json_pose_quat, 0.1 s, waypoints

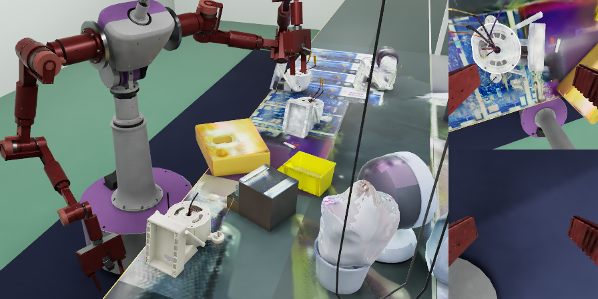R 441 -410 -382, 32 -1 -95, -1 -100 1, 92. L 561 472 246, 24 -13 -96, 18 -97 18, 92. Base. Camera 1578 -916 849, -63 60 -50, 69 72 0
{"right": {"position": [0.441, -0.410, -0.382], "rotation": [0.004, 0.987, -0.003, 0.162], "gripper": 0.092}, "left": {"position": [0.561, 0.472, 0.246], "rotation": [0.078, 0.985, 0.103, 0.115], "gripper": 0.092}, "base": [0.000, 0.000, 0.000]}

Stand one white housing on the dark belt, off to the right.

{"right": {"rotation": [0.004, 0.987, -0.004, 0.162]}, "left": {"rotation": [0.077, 0.985, 0.103, 0.114]}, "base": [0.004, -0.002, -0.009]}
